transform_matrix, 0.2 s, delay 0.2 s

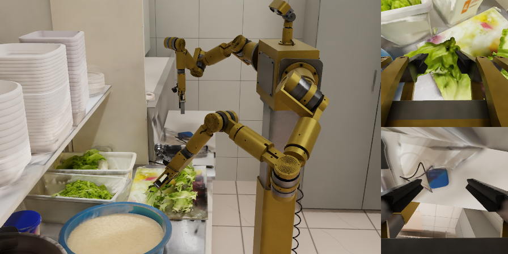R 364 -462 89, -1 1 -100, 0 -100 -1, 91. L 531 423 84, 48 -36 -80, -60 -80 -1, 50. Camera 556 1836 842, -10 -93 -34, -99 10 0
right matrix: 1.000 -0.004 -0.014 0.364 -0.004 -1.000 0.010 -0.462 -0.014 -0.010 -1.000 0.089; gripper: 0.091
left matrix: 0.639 -0.599 0.483 0.531 -0.482 -0.801 -0.355 0.423 0.599 -0.006 -0.800 0.084; gripper: 0.050

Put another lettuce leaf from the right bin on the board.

right matrix: 1.000 -0.005 -0.013 0.365 -0.005 -1.000 0.010 -0.462 -0.013 -0.010 -1.000 0.089
left matrix: 0.643 -0.598 0.478 0.530 -0.482 -0.801 -0.354 0.423 0.595 -0.003 -0.804 0.081; gripper: 0.072
